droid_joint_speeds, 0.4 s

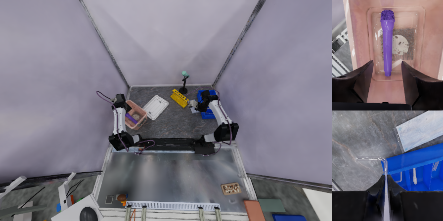R joints 6 81 73 -70 -10 -72, 269 -278 167, 18 20 -96, 97 -19 14, 5. L joints 17 70 67 -57 -19 -28, 247 423 199, 35 45 -82, 78 -63 -1, 50. Camera -164 12 955, 49 4 -87, 1 -100 -4

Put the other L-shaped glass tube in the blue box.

[-0.44, 0.13, 0.09, 0.02, -0.09, -0.49, 1.00, 0.00, 0.00, 0.00, 0.00, 0.00, 0.00, 0.42]
